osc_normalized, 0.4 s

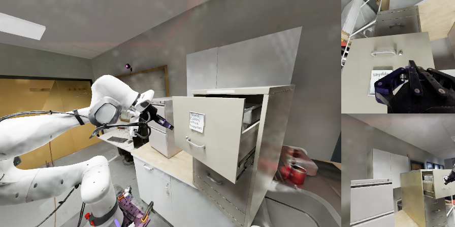R 254 -289 600, 65 -41 -65, 53 85 -1, 0. Camera -138 -555 781, 81 55 -23, 55 -83 -5

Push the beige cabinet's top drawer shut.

[0.156, -0.061, 0.002, 0.000, 0.000, 0.000, 0.99]
